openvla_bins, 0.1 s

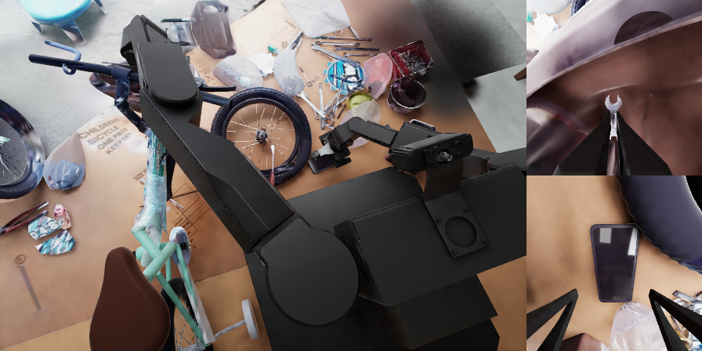R 280 -85 1091, 0 31 95, -41 -87 29, 99. L -281 -273 804, 18 25 95, 2 97 -26, 8. Camera 1075, 0 -31 -95

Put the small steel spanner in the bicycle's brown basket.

128 128 128 128 128 128 255 128 128 128 128 128 128 0
